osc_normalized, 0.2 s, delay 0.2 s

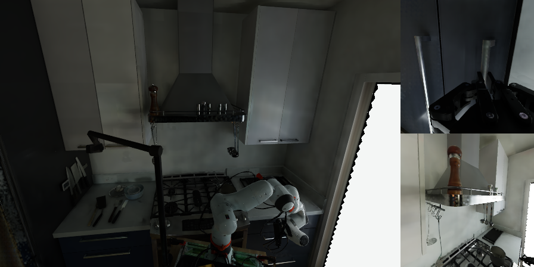R 473 -414 -76, 83 30 -46, 43 16 89, 13. Camera -803 -41 1051, 94 20 -29, 21 -98 1

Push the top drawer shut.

[0.011, -0.001, 0.003, 0.000, -0.006, -0.002, 0.22]
